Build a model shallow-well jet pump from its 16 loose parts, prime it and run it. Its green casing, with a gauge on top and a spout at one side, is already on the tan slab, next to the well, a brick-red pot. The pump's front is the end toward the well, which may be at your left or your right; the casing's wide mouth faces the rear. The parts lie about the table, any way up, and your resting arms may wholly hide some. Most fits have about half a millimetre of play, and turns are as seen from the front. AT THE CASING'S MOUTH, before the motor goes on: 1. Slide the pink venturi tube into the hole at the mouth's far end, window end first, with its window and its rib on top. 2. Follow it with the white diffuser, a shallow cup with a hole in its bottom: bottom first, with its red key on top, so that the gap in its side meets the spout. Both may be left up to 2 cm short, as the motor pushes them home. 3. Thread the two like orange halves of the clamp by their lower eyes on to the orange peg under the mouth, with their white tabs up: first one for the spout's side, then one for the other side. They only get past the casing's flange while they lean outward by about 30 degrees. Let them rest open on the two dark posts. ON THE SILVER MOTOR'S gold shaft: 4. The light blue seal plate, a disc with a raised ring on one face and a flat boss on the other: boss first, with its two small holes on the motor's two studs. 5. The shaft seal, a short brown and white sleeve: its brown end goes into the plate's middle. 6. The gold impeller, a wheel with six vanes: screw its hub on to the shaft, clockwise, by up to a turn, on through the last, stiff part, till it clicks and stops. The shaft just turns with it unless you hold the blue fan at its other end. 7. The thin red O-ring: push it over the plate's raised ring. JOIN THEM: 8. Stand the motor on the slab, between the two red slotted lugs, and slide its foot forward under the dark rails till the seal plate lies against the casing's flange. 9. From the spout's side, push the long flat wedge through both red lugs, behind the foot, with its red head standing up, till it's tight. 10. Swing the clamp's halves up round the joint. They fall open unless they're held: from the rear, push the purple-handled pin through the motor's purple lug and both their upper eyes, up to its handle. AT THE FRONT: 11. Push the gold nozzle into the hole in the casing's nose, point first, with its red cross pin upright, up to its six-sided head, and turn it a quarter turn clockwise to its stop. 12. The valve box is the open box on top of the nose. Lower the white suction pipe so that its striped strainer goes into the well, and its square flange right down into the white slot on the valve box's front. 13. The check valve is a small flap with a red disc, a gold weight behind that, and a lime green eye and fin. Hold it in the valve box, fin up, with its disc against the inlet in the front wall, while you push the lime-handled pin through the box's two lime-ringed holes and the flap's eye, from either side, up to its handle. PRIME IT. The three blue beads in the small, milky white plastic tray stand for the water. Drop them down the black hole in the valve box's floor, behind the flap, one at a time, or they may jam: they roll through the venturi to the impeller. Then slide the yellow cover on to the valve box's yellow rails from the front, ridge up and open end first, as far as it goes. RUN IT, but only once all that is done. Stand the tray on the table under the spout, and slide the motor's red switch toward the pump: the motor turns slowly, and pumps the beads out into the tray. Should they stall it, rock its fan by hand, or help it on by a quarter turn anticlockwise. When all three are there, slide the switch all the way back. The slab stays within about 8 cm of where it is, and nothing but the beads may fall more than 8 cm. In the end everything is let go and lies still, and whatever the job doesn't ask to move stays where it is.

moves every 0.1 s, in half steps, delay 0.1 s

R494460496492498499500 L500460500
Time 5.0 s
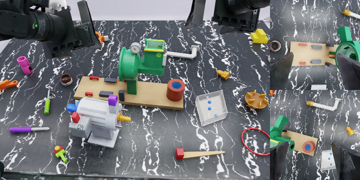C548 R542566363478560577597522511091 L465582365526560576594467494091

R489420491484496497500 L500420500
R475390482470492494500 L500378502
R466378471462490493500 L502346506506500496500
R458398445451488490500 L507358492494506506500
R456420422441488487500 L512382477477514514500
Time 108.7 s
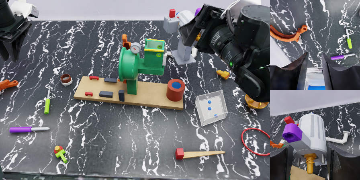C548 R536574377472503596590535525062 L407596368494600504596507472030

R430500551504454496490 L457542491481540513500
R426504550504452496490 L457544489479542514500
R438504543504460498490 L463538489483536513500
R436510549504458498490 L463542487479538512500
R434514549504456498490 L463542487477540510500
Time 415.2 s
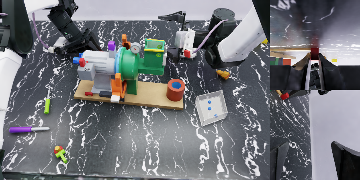C548 R516594401402498520509406534090 L464619401545589493513501599016

L498494502502500502485
L498494502
L498494502
L498494502
L498494502
L498494502
L498494502
L498494502
L498494502
L498494502
L504488500502500498508
L508482499
L510476497
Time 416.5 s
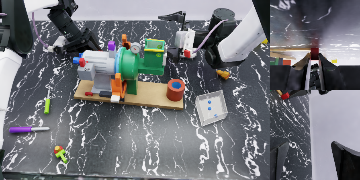C548 R516594401402498520509406534090 L464619401544590493513501599016

L510474495504500496500
L513474493
L513478491
L513492491
L513506485
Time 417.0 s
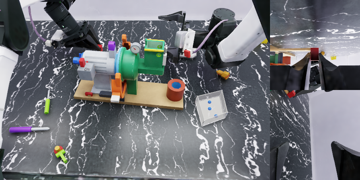C548 R516594401402498520509406534090 L464613402544590497513496599016

L512514481
L512516481
L511512485
L511510489
L513510491
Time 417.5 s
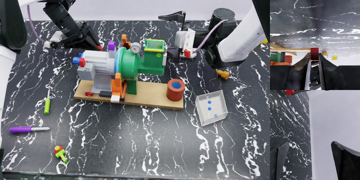C548 R516594401402498520509406534090 L464613399544590495513499599016

L512510495
L512512497
L512512497
L512512495
L512510495
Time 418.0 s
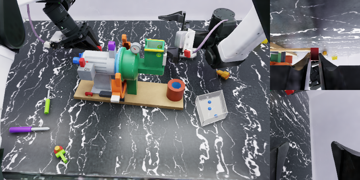C548 R516594401402498520509406534090 L464613399544590496513498599016

L510506497
L506500500
hold
hold
hold
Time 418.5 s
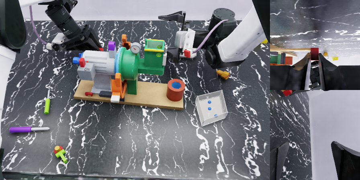C548 R516594401402498520509406534090 L465614399544590495514499599016

hold
hold
hold
hold
hold
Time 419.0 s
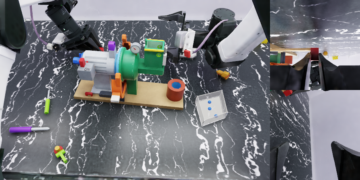C548 R516594401402498520509406534090 L466614399545589495514499599016

L494502500502500498500
L492504501500500496500
L494506502500502494500
L498502502503502492500
L498504502503504492500
L498508502501504492500
L498506498500504494500
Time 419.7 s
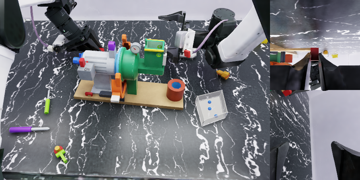C548 R516594401402498520509406534090 L466614398549587495513499599016

L498508496502504494500
L497510492
L495510490
L495502488
L495494492
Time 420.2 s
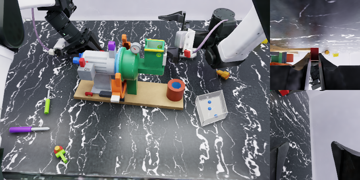C548 R516594401402498520509406534090 L467616396551586493514500599016

L494492494
L496494494
L497496492504504500500
L497498490
L497498490
